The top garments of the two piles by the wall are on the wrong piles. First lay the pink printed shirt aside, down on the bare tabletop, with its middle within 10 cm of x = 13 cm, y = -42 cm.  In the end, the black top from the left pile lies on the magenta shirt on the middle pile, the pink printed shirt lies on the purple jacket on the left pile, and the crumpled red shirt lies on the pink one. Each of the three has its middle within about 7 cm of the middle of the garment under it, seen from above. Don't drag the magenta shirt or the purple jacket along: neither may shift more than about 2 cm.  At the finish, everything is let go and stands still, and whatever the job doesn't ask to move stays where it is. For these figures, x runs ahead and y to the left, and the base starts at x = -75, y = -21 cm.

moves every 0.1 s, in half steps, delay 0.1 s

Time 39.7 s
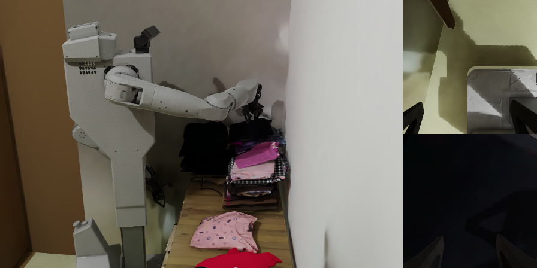C520 R571685806499597525584487553054e516638700 L444811799537593505514500401089e340693780 E484547

hold
hold
R500496500
R500496500
R500496500
R500496500 L502496500
hold
hold
hold
hold
R500496500
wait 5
R500502500
R498508502
R498512502
R499514504
R496516503500500498500
R496516503
R496512503
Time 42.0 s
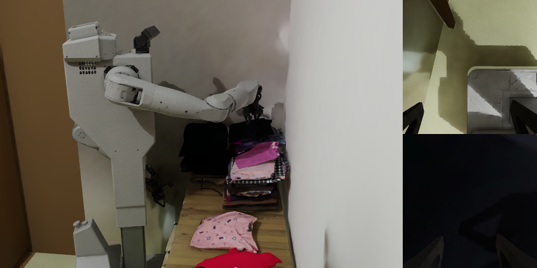C520 R572687806500597525584486552054e516639700 L444811799537593505514500401089e340693780 E484547

R495512507
R497514506
R497516505
R497518506
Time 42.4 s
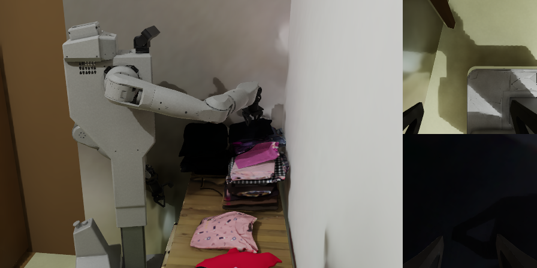C520 R572689806500597526584486552054e515640700 L444811799537593505514500401089e340693780 E484547

R497518506
R497516508
R495516509
R495520509
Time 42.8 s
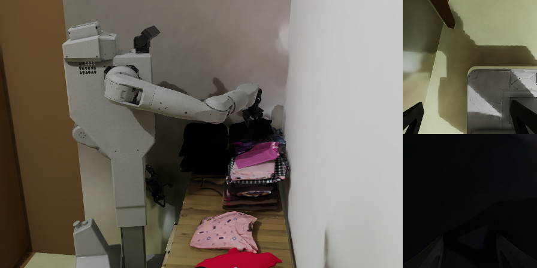C520 R572691807500597526585487552054e515641701 L444811799537593505514500401089e340693780 E484547

R500500500
R500500500
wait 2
R499508504
R499514504
R499518504
